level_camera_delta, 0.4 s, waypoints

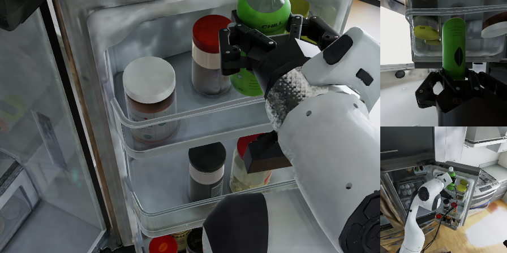R 85 489 497, -18 26 95, -98 -1 -18, 57. Camera 1329, 0 83 56, 100 0 0

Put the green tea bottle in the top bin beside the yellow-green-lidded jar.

R494531531496500498460
